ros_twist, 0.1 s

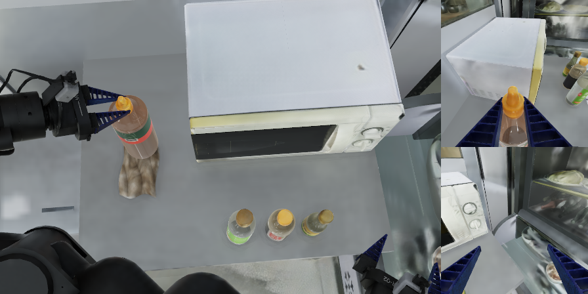R 441 -220 243, 96 15 -24, 16 -99 4, 103. L 285 397 308, 81 -47 -34, -50 -87 0, 31. Camera 138 9 1124, 24 21 -95, 66 -76 0

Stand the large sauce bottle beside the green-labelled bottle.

right_twist: {linear: {x: 0.000, y: 0.000, z: 0.000}, angular: {x: 0.00, y: 0.00, z: 0.00}}
right_gripper: {position: 0.103}
left_twist: {linear: {x: -0.094, y: -0.270, z: -0.012}, angular: {x: 0.01, y: -0.02, z: -0.62}}
left_gripper: {position: 0.000}
